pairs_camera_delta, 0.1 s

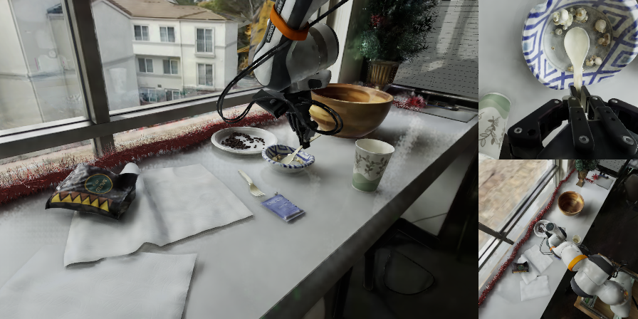R 186 -46 812, 26 81 52, -34 -43 84, 10. Camera 384, 3 -89 -45

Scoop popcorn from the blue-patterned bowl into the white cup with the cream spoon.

position x=+4 y=+1 z=+3 rotation rx=+0.5 ry=-0.6 rz=+1.2 grip=-10
